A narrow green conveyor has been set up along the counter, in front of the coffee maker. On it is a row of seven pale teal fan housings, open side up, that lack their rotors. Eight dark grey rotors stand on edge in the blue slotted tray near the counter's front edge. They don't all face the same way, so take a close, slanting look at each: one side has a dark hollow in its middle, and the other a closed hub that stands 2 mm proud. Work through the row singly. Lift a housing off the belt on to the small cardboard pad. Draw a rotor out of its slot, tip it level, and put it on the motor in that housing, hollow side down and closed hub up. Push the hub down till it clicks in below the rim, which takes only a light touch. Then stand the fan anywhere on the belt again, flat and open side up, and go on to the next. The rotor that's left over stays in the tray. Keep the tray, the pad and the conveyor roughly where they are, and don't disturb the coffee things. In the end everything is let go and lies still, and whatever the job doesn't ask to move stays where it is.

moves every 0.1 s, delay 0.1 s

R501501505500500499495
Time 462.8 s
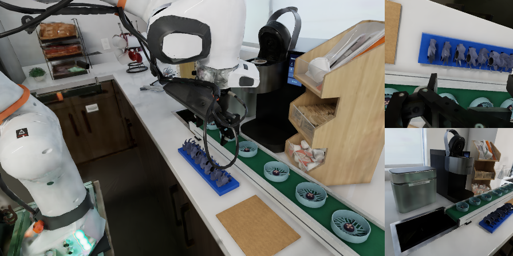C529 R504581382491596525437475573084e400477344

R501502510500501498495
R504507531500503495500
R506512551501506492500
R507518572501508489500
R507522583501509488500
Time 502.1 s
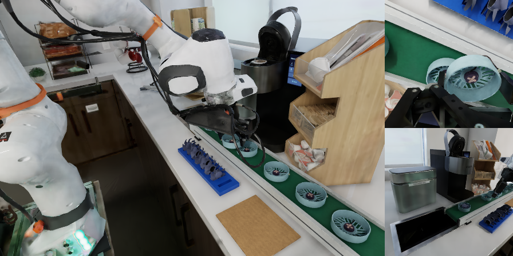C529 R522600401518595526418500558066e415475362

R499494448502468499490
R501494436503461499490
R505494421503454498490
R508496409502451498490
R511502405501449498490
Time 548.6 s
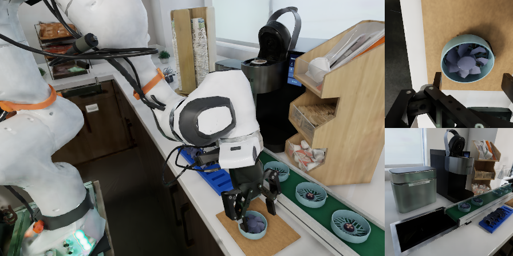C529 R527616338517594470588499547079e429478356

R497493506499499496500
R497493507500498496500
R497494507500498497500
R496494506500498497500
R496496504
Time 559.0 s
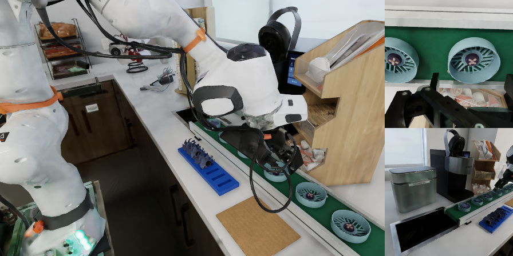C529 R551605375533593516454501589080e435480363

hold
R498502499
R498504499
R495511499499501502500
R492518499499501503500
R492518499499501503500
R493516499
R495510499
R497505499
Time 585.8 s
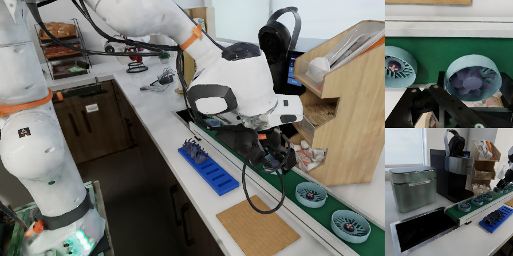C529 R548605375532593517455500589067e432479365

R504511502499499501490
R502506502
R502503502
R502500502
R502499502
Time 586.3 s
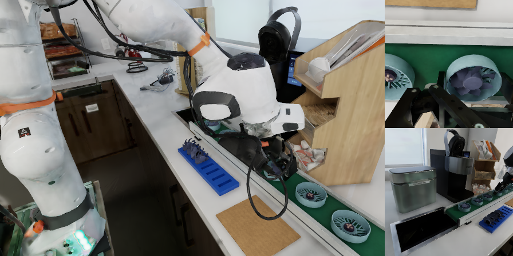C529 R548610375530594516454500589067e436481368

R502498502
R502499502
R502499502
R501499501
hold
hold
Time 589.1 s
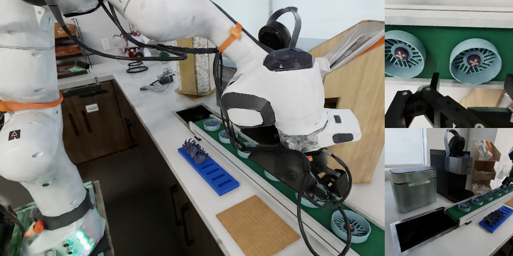C529 R563605352534593514455504589080e444485366

R498499501
hold
R499500498
R499500498
hold
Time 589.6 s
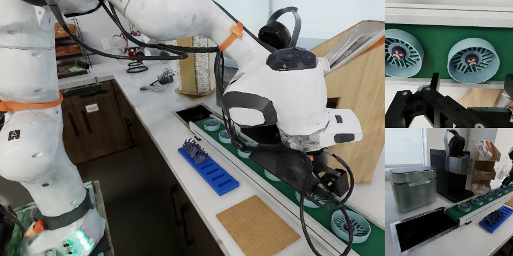C529 R563605352533593515454502589080e445485366

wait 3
R499502501
R498504500
R495511500501501502500
R493518500500501503500
R493519500500500503500
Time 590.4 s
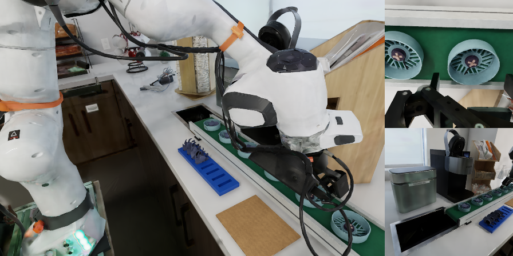C529 R563605352533593516454501589080e445485366

R494518499
R496512500
R497507500
R498503501
R499502501
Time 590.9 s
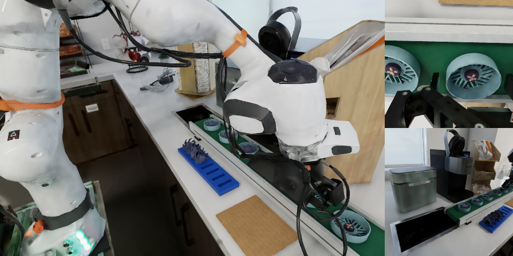C529 R561610352530594516454500589080e447486366

R499502501
R499502501
hold
hold
R499501500500501500460
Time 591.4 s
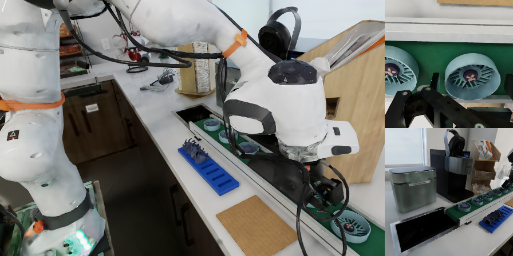C529 R561610352530594516454500589080e447486366

R499501499499501500460
R499501499499501500460
R499501499499501500460
R497495499499501500460
R495490498500501500460
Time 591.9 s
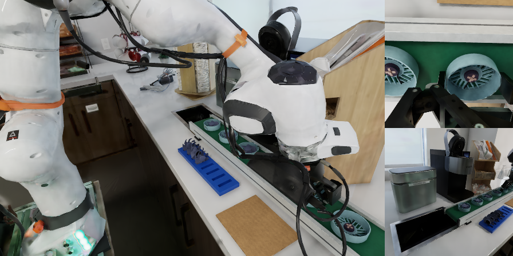C529 R561610352530594516454500589065e447486366

R490474495500500501460
R484457493
R477456492500492501490
R470462495502484501490
R459476496502468502490
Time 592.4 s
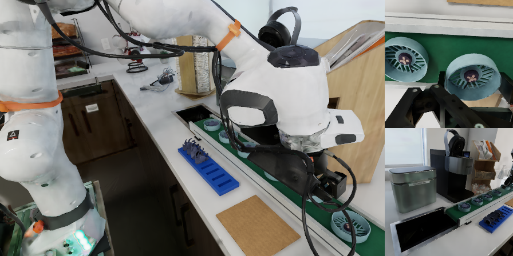C529 R560603349531594515451502587065e442484364

R451488493501454502490
R446494490500443502490
R445496488500438501490
R445496488500435501490
R446495488500434501490
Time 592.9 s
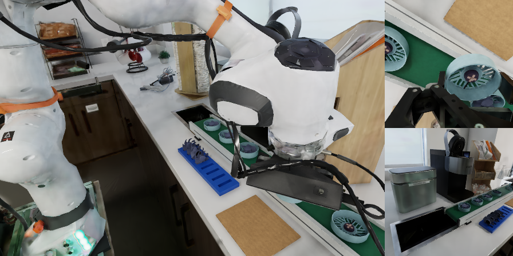C529 R544600347515594530410500543065e436481358

R450499488500435500490
R454503487500437500490
R466521488499449499490
R477537489499460498490
R486544491499474499490
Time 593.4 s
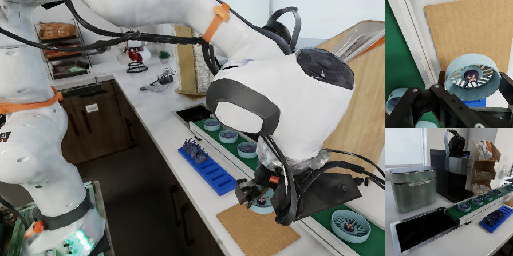C529 R528604344492594533405503468065e436481356

R492545492498485500490
R496534494498493501490
R498522497500497502490
R499513498
R499508498
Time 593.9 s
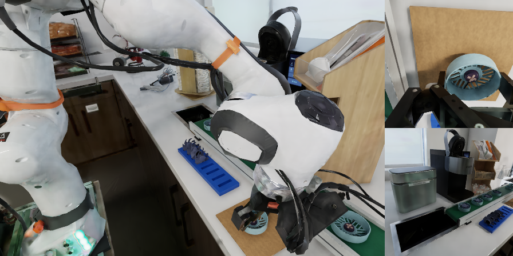C529 R524618343485595529412501452065e443484358

R501504498501500501490
R501503498
R502501499
R502500499
R503499499
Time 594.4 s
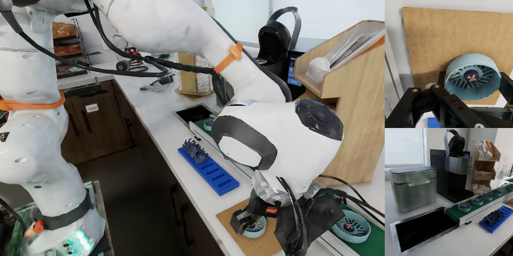C529 R523620343484594529412500452065e445485358

R503498498
R503498498
R503498498
R503498499
R503498499
R502499500
hold
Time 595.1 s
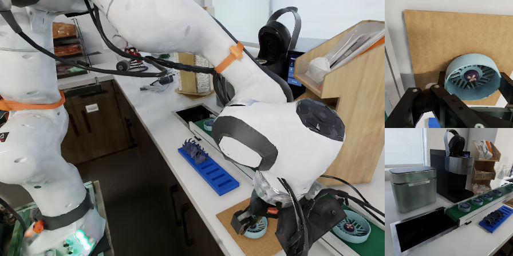C529 R523620342485594530412501452065e445485358

hold
hold
hold
hold
hold
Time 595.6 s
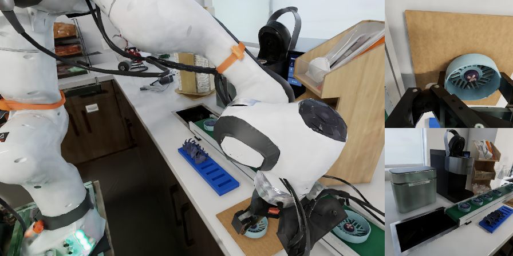C529 R523620342484594530412500452065e445485358

hold
R499501500500500500515
R499501500500500501515
R499502500500500501515
R499502500500500500508
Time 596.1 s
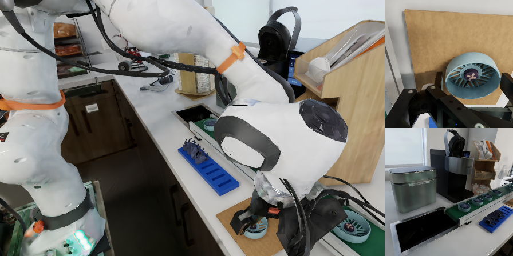C529 R523620342484594530412500452076e446485358

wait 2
R500494500
R500488500
R500471501
R498455502
R490454516500501501500
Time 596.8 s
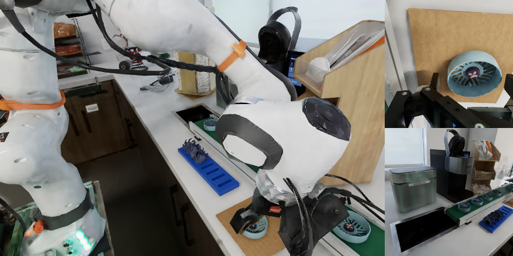C529 R524618343483594531413501451080e445485358

R482459529
R471473551501501502500
R461486569501501503500
R454494580502501504500
R452496583502501503500
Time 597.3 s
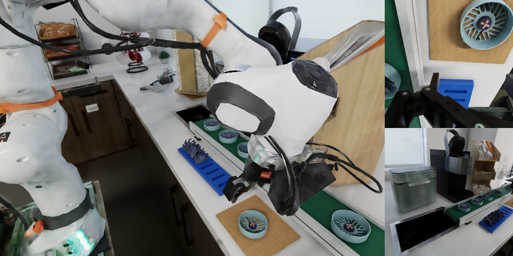C529 R520607358481592535413501451080e435480358

R453497583502502502500
R455496582503503501500
R456496580503504500500
R458496577503504500500
R464499561502504500500
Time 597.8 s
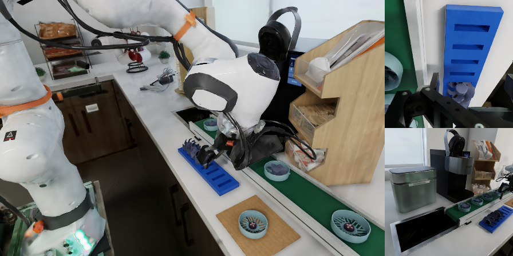C529 R506607390475589539414499449080e426477360

R471503546502504500500
R481512525501504499500
R488521510500504499500
R493527501499504499500
R495531498498502498500
